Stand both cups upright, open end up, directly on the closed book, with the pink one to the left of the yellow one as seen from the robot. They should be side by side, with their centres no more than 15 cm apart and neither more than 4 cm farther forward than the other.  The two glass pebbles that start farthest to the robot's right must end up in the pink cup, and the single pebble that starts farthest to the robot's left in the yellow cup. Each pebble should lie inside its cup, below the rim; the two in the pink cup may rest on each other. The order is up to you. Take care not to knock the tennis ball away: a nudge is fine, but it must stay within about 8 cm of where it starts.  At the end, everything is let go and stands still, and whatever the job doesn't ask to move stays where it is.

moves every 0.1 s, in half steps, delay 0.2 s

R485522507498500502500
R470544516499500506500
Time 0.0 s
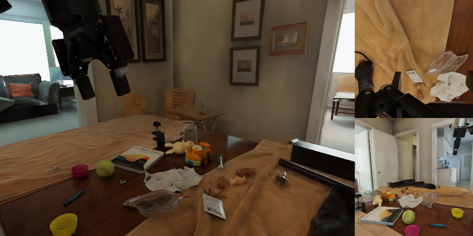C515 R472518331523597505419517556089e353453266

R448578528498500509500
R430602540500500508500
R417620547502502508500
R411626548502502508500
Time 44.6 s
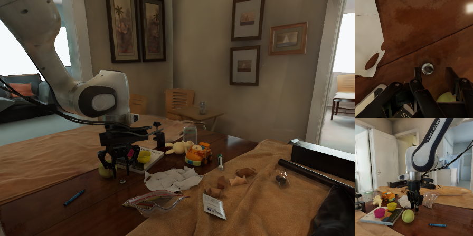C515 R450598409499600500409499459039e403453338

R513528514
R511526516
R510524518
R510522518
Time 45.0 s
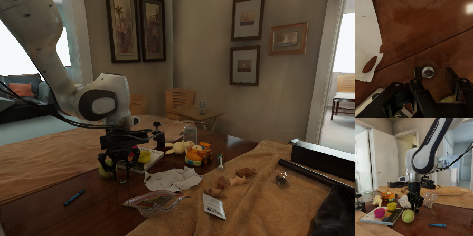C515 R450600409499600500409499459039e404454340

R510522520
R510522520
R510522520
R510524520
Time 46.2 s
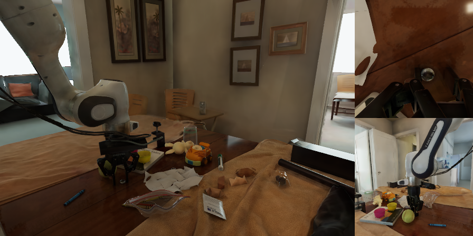C515 R449605410499600500409499459039e404456343

R513528516
R513532516
R500500500500500500500
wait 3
R506498501
R511498504498498498500
R511498504
R511498504
R511498504498498498460
R511498504498498498460
R511498502498500498464
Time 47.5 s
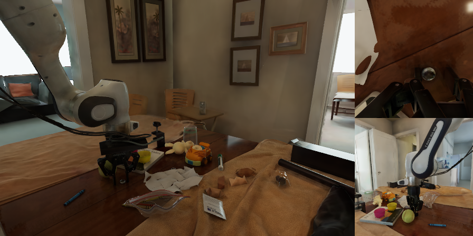C515 R449605410499600500409500459038e404456343

R508500500498500498474
R504502501498500500481
R500502502498498500481
R500504502500498500481
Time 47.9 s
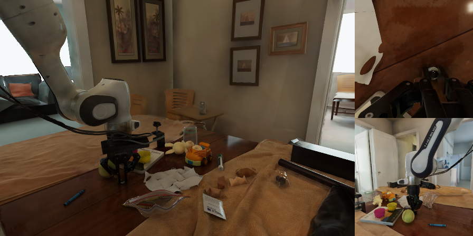C515 R451604410500600500409500459018e404456342

R500504502
R500506500
R500506502
R500504502
R500478502
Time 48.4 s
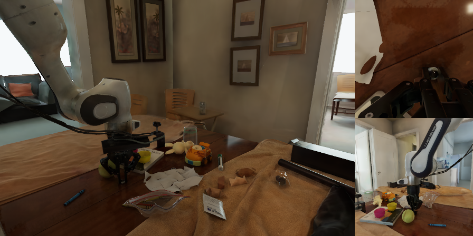C515 R451604410499600500409499458018e404456342

R501450504
R500410508
R496374509
R492364540
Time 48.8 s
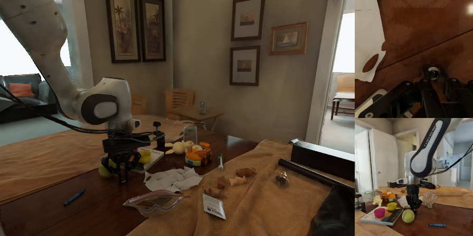C515 R452601412500600500410500457018e404455341

R487370568500508500490
R485410603500508500490
R486450625498508500490
R489486634498508500490
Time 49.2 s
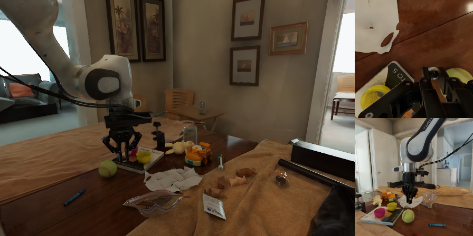C515 R451582421500600501410500456018e402452337

R495508640496508501490
R496522635496508501490
R497526629496508503490
R497532613498508502490
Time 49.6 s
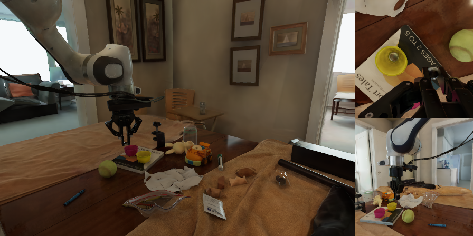C515 R450579439501600501410501456018e401457344

R495536601499510504490
R494542576501510504490
R495544558501510504490
R495538538501510504490
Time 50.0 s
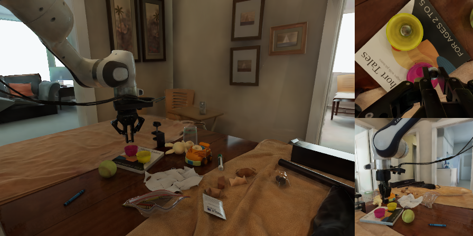C515 R450584453502600499410501456018e402466354

R493530526501508506490
R491516518501508506490
R491504514503508506490
R492498512503508506490
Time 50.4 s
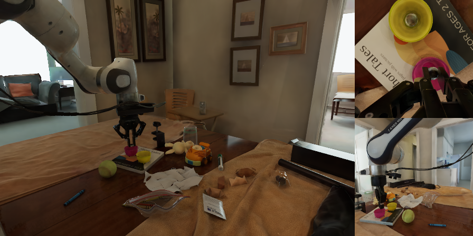C515 R450589456502600498410501456018e403471359

R492496510503508506490
R492496510503508506490
R491498508503508506490
R491498508501508506490
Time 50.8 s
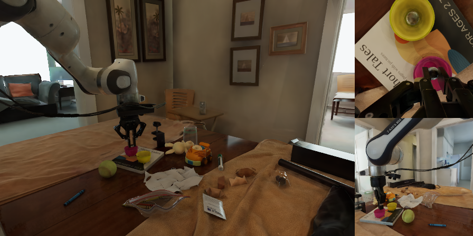C515 R450590457502600499410501456018e403472359

R495500505501506504490
hold
hold
hold
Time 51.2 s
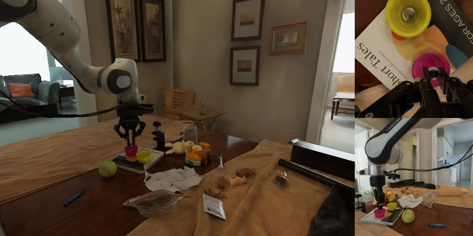C515 R449589458500600500409500459018e404472359

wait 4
R500506500
R500512500
R502516500
R502514502
R503516504
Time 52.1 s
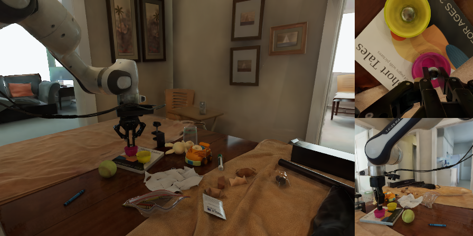C515 R449590457500600499409499459018e404473360

R503516504
R503514506
R503510506
R503504507
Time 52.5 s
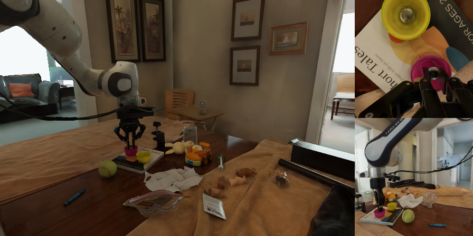C515 R449593457499600498409498460018e404474360

R503502507504500497514
R503500507504500497509
R503502506504500499509
R503502506
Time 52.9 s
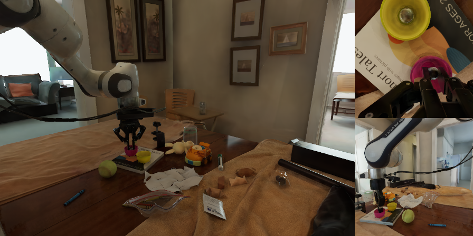C515 R449593457499600498409499460026e404474361

hold
hold
hold
hold
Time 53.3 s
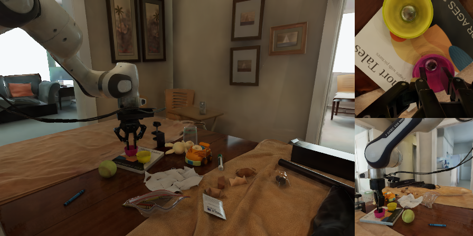C515 R449593458500600500408499460027e404474361

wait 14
R501476496
R503452495
R537436479500502500500
R569428458498506500500
R604442435496510501516
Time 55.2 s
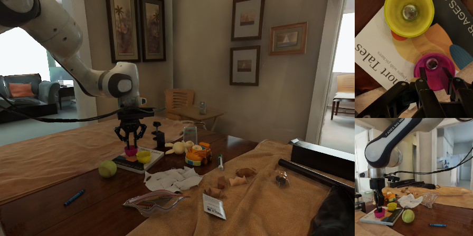C515 R450591459500600501408500460027e405473360

R621462421496512501516
R624480417496514501512
R619490418496514501500
R609496424496512503500
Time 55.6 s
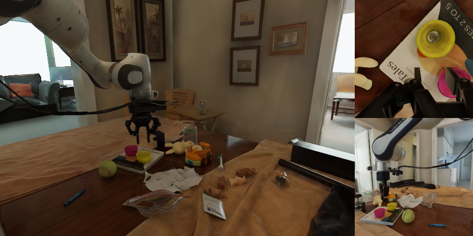C515 R466584452501600501406501465042e409471356

R601498432496512503500
R587512442496512503500
R576528453496512501500
R555548469496512501500
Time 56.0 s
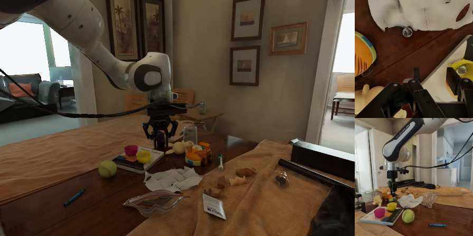C515 R486585439500600501404501473043e416471353

R542562484496512501500
R528562499498512498500
R522556508500512498500
R517542513499510496500e515532515
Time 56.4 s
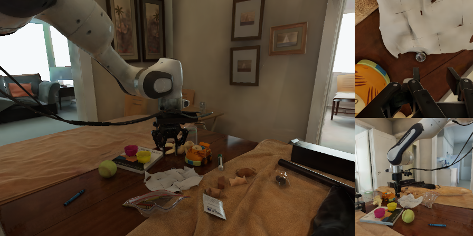C515 R492592433499600500402499479043e420474354

R515528513499508496500
R513512514500508498500
R514502511497506496500
R514498511497506496500
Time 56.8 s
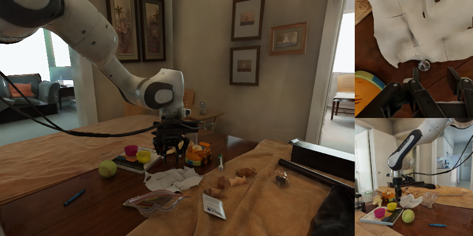C515 R493598433498600501402498481043e421477355

R512498512497504496500
R512498512497504496500
R512500510497504496500
R512500508
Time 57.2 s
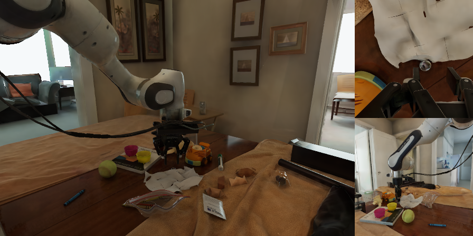C515 R493598433498600501402499482043e422477355

R507502503
hold
hold
hold
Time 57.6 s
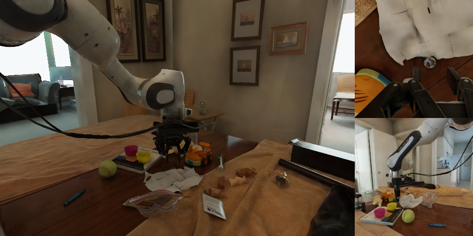C515 R495598435500600501401500484043e422478356

R498496498
R498496498
hold
hold
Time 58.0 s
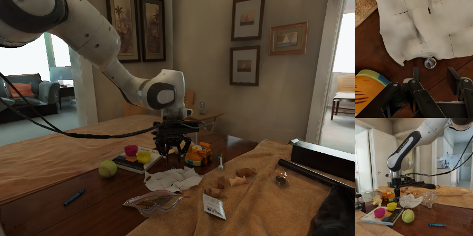C515 R495598434500600500401500484043e422479356

hold
R500504498
R502510500
R502512500
R504518501
R505522503
R507520505
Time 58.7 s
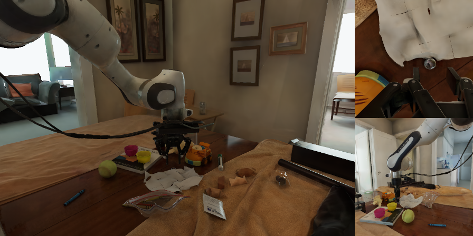C515 R494599434500600499401500484043e423479356

R507522505
R507522507
R507520507
R506518509
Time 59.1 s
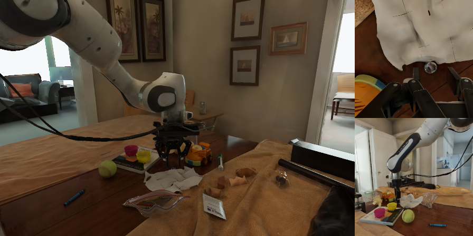C515 R494601434499600499401499484043e423480356

R506516511
R507514513
R507514513
R507516513
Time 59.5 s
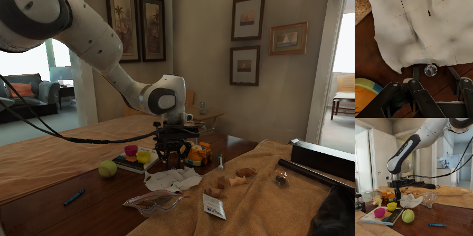C515 R494603433499600498401498484043e424481357

R507516513
R506516511
R506516511
R506516511
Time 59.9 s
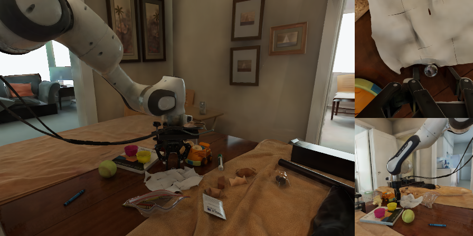C515 R494605434499600498401498483043e424482357

R506520511
R506522509
R506526509
R506528509
R500500500500500500500
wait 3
R502500500502500500500
R506498497504500497500
R506498497
R506500497
R504500499504500497460
R502500500504500497460
